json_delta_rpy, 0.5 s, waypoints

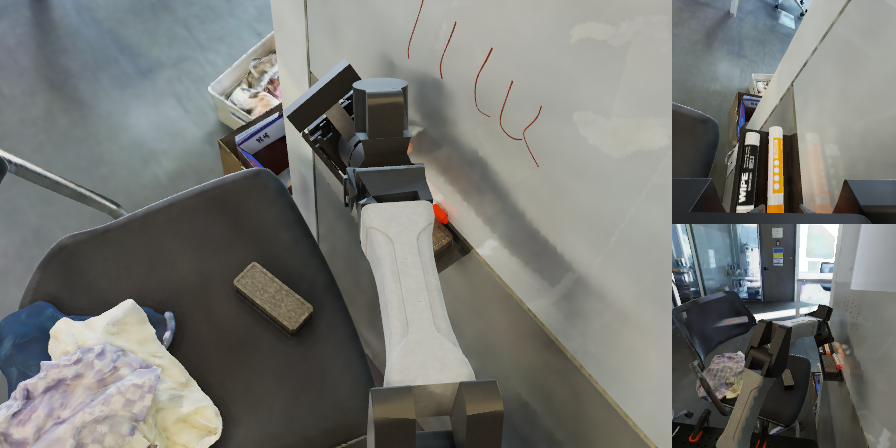R 532 -310 174, 79 -27 -55, -4 -92 40, 29. Camera 150 1 829, 40 -28 -87, -57 -82 0

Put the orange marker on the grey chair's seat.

{"arm": {"position": {"x": 12.9, "y": -10.7, "z": -47.3}, "rotation": {"roll": 0.1, "pitch": 2.0, "yaw": -0.1}}}
